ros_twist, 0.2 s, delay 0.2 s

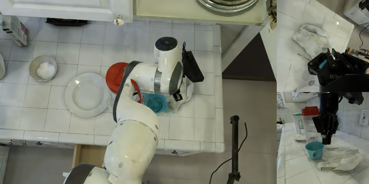R 514 -274 329, -23 -22 -95, -92 -27 28, 17. Camera 229 -123 1378, 27 0 -96, 2 -100 0

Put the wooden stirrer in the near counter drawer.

twist: {linear: {x: 0.116, y: 0.072, z: -0.040}, angular: {x: 0.37, y: -0.03, z: 0.65}}
gripper: {position: 0.018}
